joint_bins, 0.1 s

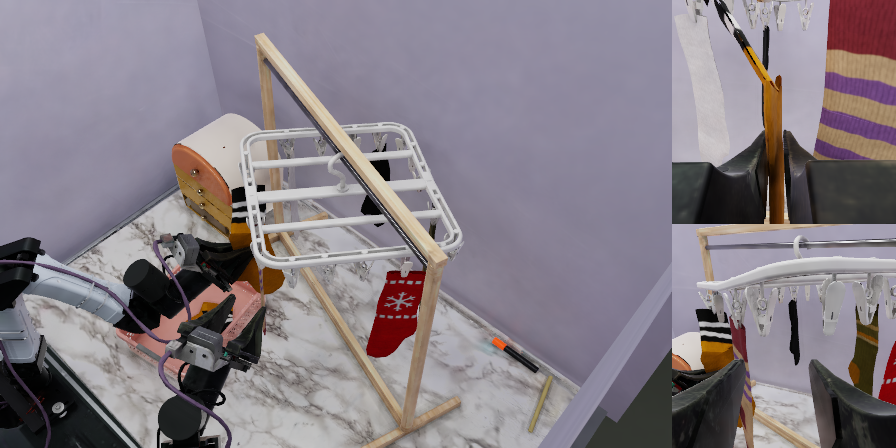R joints 48 48 52 25 27 -14, 258 -137 475, 86 29 43, 32 -95 0, 49. L joints -44 96 55 70 -28 9, 409 29 343, 89 -20 42, -26 -96 8, 11. Camera -86 -638 1371, 48 43 -76, 67 -74 0

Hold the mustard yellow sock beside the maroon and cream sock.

128 128 128 128 128 128 142 122 131 129 130 124 127 0
